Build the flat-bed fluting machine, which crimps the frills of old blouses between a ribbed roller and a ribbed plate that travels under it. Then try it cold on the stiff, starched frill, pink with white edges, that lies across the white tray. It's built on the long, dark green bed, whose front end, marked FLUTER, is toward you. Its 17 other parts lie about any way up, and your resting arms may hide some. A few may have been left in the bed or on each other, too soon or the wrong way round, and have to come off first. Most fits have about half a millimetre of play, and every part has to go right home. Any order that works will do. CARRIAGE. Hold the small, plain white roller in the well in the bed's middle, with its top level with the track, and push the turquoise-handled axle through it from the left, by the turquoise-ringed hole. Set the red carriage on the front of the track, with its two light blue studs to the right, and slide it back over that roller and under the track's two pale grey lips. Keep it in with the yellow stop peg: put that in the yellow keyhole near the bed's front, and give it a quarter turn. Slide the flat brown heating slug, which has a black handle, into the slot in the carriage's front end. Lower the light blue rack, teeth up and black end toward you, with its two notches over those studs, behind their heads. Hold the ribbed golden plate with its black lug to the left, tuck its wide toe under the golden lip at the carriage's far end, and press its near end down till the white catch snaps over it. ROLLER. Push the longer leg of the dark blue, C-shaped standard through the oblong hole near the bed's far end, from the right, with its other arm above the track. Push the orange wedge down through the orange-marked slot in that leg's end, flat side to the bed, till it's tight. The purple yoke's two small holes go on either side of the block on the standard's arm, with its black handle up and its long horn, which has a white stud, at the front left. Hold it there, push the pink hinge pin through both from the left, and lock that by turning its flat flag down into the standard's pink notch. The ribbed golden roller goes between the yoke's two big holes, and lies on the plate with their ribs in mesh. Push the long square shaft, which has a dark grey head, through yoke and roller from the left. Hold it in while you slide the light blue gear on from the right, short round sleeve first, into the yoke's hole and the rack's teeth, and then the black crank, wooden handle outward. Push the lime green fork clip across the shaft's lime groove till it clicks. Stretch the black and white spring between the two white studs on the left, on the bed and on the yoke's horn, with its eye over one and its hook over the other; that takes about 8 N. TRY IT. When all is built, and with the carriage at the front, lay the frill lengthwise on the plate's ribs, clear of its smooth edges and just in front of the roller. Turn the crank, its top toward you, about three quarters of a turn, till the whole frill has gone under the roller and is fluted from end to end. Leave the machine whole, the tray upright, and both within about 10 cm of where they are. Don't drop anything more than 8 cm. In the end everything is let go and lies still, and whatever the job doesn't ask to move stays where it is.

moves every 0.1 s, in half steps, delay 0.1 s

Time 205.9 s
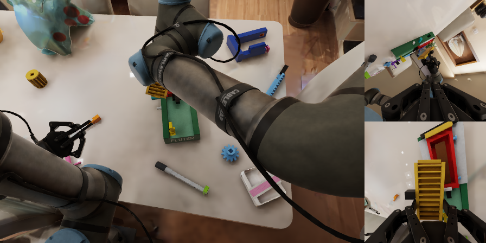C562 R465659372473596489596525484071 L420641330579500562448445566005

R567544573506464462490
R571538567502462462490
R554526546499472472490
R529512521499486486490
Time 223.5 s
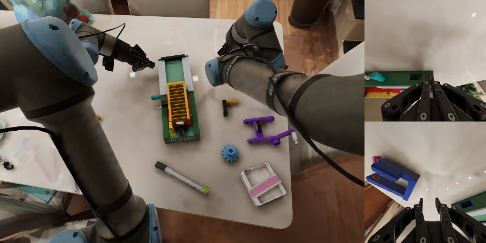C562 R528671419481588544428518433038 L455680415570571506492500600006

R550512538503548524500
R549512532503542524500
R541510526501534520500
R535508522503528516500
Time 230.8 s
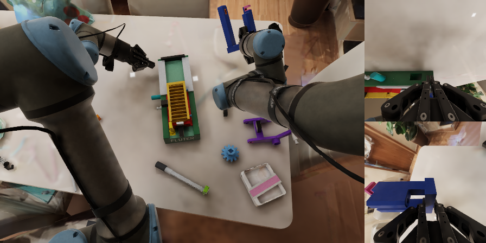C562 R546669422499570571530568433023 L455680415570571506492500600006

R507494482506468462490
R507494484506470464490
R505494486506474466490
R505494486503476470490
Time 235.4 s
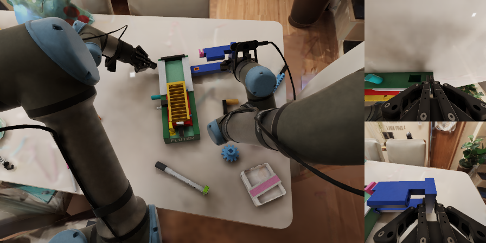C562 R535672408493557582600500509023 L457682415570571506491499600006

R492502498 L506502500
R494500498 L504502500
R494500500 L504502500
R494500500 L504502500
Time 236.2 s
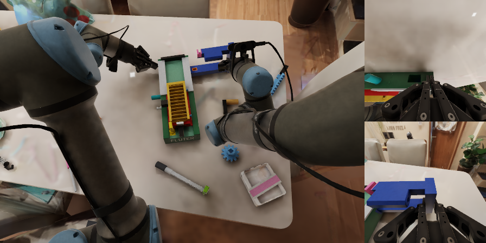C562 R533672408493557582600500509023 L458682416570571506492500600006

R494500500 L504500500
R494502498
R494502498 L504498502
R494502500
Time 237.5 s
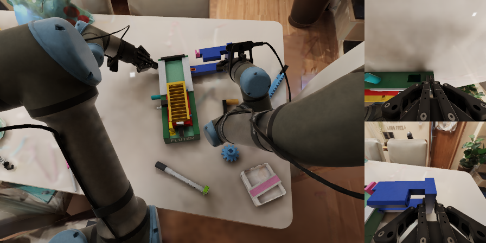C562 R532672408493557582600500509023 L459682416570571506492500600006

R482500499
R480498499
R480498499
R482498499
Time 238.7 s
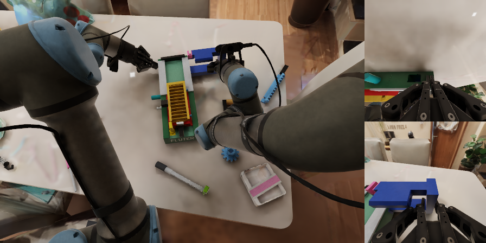C562 R524672407493557582600499509028 L459682416570571506492500600006

R478490499
R480490499
R480490499
R482492499
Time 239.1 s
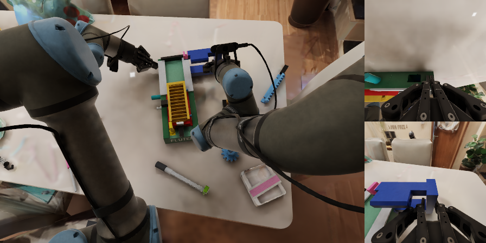C562 R519672407493557582600499509028 L459682416570571506492500600006

R480492499
R480494497
R480496497
R480496497
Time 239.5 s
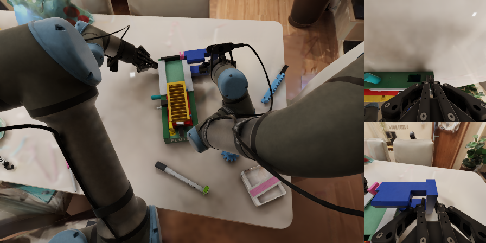C562 R516671406493557582600499509028 L459682416570571506492500600006

R480496499
R480498499
R482498499
R480500497
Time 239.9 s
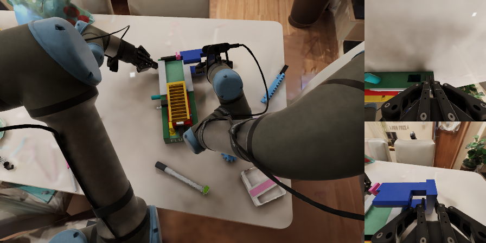C562 R512671406493557582600499509028 L459682416570571506492500600006

R482500497
R480502499
R482502499
R480502499
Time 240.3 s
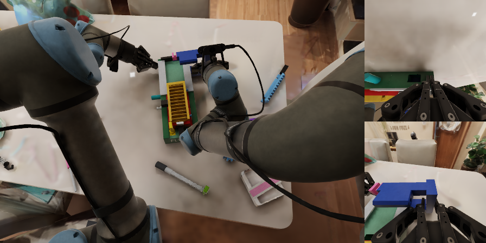C562 R509671406493557582600499509028 L459682416570571506492500600006

R482500497
R480500497
R482500497
R480500499
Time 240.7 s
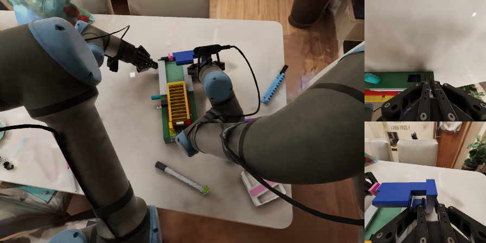C562 R505671405493557582600499509028 L459682416570571506492500600006

R482500499
R480500499
R482502499
R488502499
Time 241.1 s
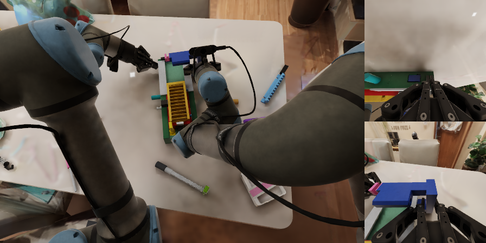C562 R502671405493557582600499509028 L459682416570571506492500600006

R490502500
R490500498
R488500499
R488500499
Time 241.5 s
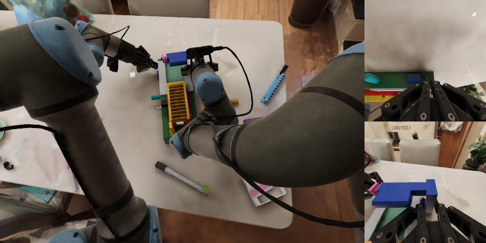C562 R500671405493557582600499509028 L459682416570571506492500600006

R490500500
R490500498
R492500500
R492500500
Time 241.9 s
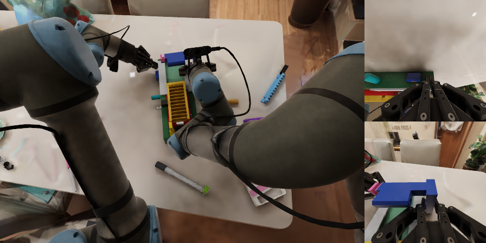C562 R498671405493557582600499509028 L459682416570571506492500600006

R492500500
R494502500
R494502500
R494502500
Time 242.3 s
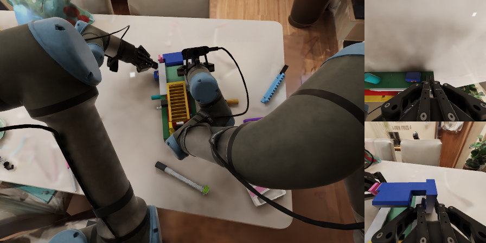C562 R496671405493557582600499509028 L459682416570571506492500600006

R494500500
hold
R498500500
R496500500
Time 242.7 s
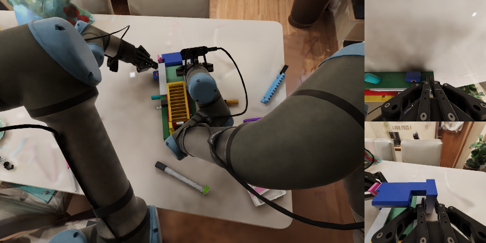C562 R495671405493557582600499509028 L459682416570571506492500600006

R494500500
R494500500
R494500500
R494500500
R492500498
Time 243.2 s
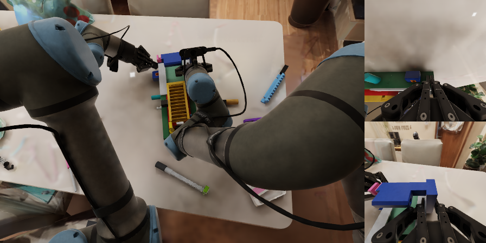C562 R495671404493557582600499509028 L459682416570571506492500600006

R494500498
R494500498
R494500498
R494500498
R494502498
R494500498
R494500498
R494500498
R494500498
R494502498
R494500498
R494500498
R494500498
R498500494 L492494498
R502500492 L486486497
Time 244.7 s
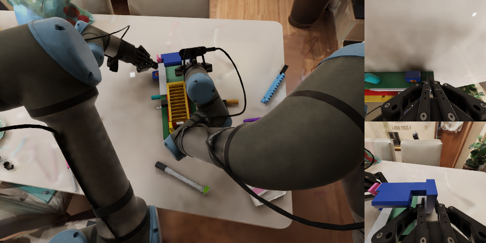C562 R495671405494557582600499508029 L459682416570571506492500600006

R505498488 L480480497
R506496492 L482484499
R505488486 L482484499
R503482480 L480482499
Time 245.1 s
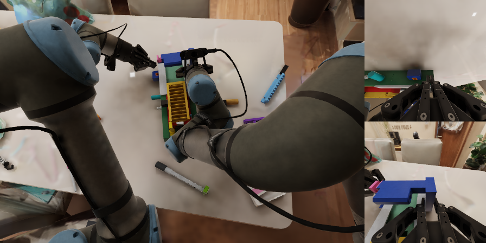C562 R495671403493557582600499509028 L457680415571571506492500600006

R503476474 L476476499
R503482480 L482484499
R503482480500500500508 L484482499500500502530
R503480478500500500508 L484480499500500502530
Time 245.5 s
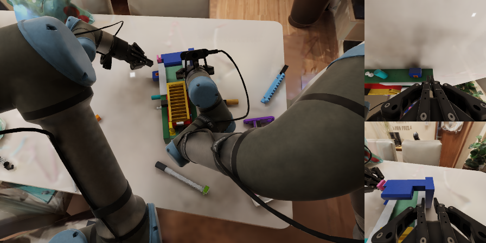C562 R496669399493557582600499509029 L454677415571571506492500600006

R503476474502500502507 L480474499500500500529
R503482480 L484482499500500500518
R500490490 L490490500500500500506
R502494498 L494496500
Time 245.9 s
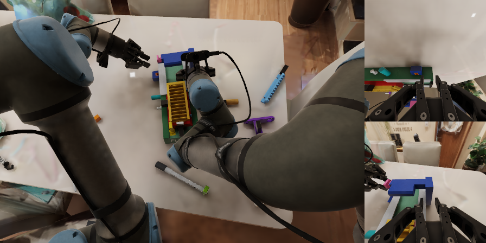C562 R496666395493557582600500509036 L452674415571571506492500600036

R502496500 L496498500
L496496500
hold
hold
hold
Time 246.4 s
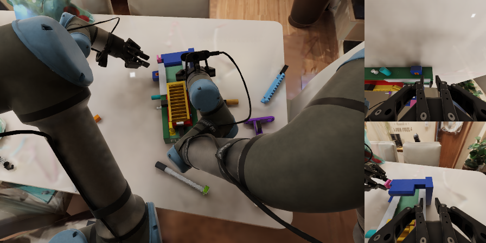C562 R496666395492557582600500509036 L451674415570571506492500600036

hold
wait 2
L496504494496498504500
L487516477483496513500
L474528453467492529500
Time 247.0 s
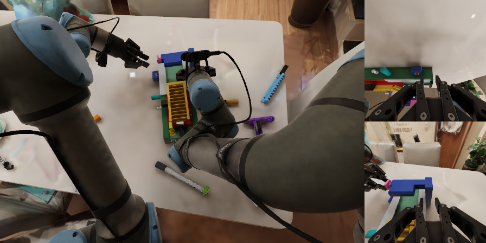C562 R496665395492557582600500509036 L450674414569572505491501600036

L459534430452490542500
L442528415446486554500
L426516409445484560500
L420502412449484564500
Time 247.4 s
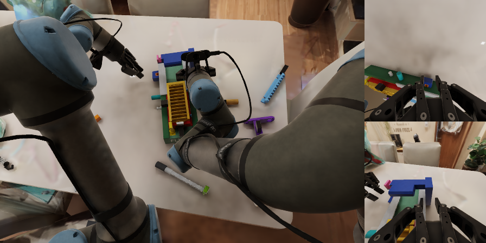C562 R496665395492557582600500509036 L442679402548587486481526595036

L421490424459486560500
L432484443470490551500
L456486462482492533500
L481492483491496514500
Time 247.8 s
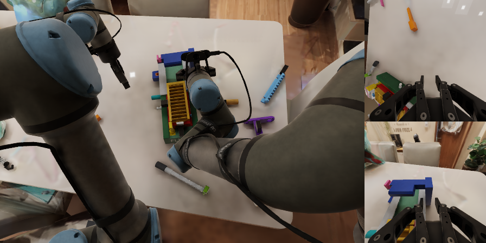C562 R496665395492557582600500509036 L428678389518593467462538584036

L498498496
hold
hold
hold
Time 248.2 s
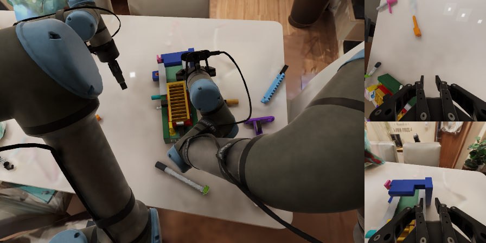C562 R496665395492557582600500509036 L427677388515592465459538583036

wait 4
L494506492498500506500
L481514471493496520500
L463524442484494539500
L446524419481490557500
L432520411481490569500
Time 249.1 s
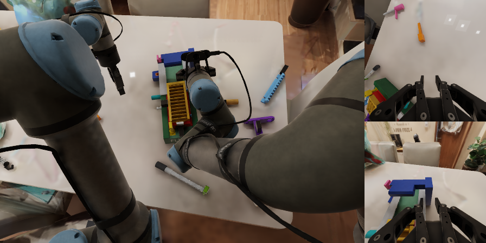C562 R496665395492557582600500509036 L424680383506592461454537580036

L424508413487490577500
L423496424493492578500
L433484441499496572500
L448482458503498556500
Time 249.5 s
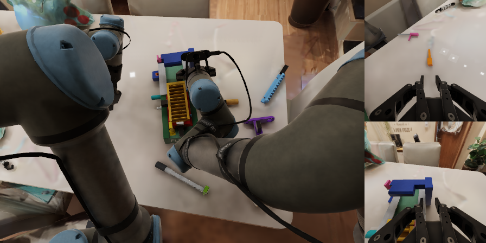C562 R496665395492557582600500509036 L409682366464580451434516574036

L467484477504500536500
L484490489503500516500
L496496500
hold
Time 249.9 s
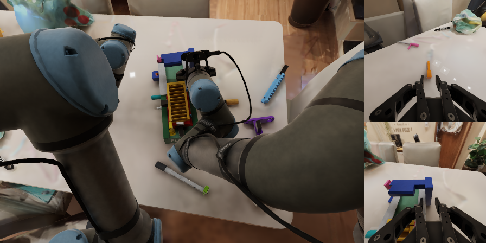C562 R496665395492557582600500509036 L404680362448571452432500574036

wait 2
L494506494
L489516487
L487518485
L485518487
L485518487
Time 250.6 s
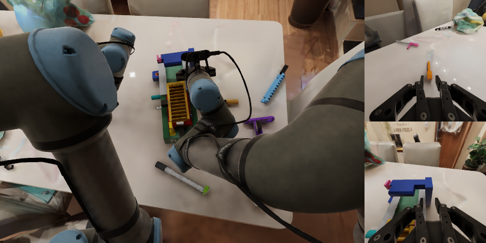C562 R496665395492557582600500509036 L402682360448571452432500574036

L486514489
L488514489
L488514491
L488518489
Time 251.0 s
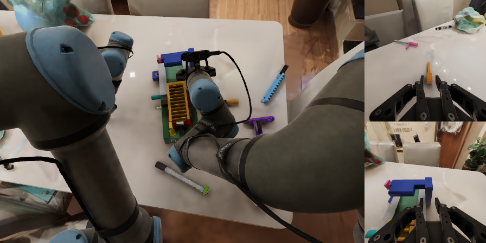C562 R496665395492557582600500509036 L400685359448571452432500574036

L492510494
L498504496
L498500498500500500464
L500500498500500500464
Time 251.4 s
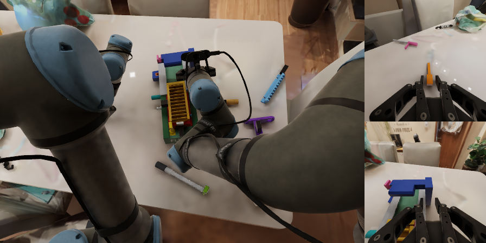C562 R496665395492557582600500509036 L399686358448571452432500574036

L500500498500500500464
L500500500500500500479
L500500500500500500483
L500500500500500500483
